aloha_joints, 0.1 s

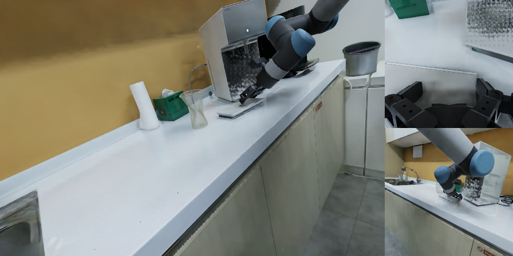R joints -221 -58 88 20 -307 154, 647 -192 24, 78 11 -62, 4 -99 -12, 85. Camera 199 468 239, 75 -58 -33, -66 -70 -27
[-3.860, -1.013, 1.540, 0.349, -5.351, 2.679, 1.00]

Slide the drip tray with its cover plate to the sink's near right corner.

[-3.834, -1.039, 1.586, 0.405, -5.408, 2.571, 1.00]
